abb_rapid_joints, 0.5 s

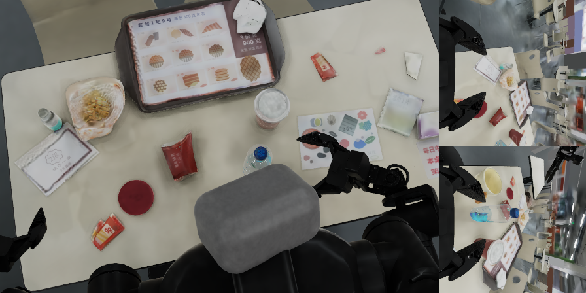R joints 43 -19 -15 -133 -2 9 58, 272 -150 151, 47 76 -44, 86 -51 3, 92. L joints 32 8 61 -139 0 45 -77, 266 456 230, 76 -28 -59, -35 -94 0, 92. Camera 48 55 1422, 21 -4 -98, -18 -98 0
T_ROB_R: MoveAbsJ [43.3,-19.3,-14.6,-132.5,-1.6,8.6,57.9], vmax, fine, tool0;
T_ROB_R: g_MoveTo 92.4;
T_ROB_L: MoveAbsJ [31.8,7.5,60.8,-139.1,-0.4,45.2,-76.9], vmax, fine, tool0;
T_ROB_L: g_MoveTo 92.4;

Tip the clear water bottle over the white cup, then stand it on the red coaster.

T_ROB_R: MoveAbsJ [44.8,-19.8,-12.0,-132.7,-2.3,7.6,56.5], vmax, fine, tool0;
